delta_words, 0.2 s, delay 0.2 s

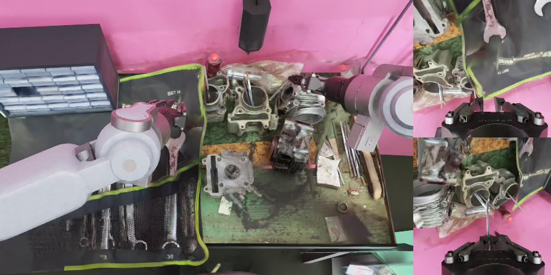R 188 681 431, -42 67 60, -88 -48 -8, 3. L -65 715 388, 18 72 67, -97 0 26, 20. Camera 918, 0 92 39, 100 0 0

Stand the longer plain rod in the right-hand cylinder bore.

R left 49 down 4 away 29 tipaway 14 ccw 30 tipright 19 close 3 L right 0 open 1
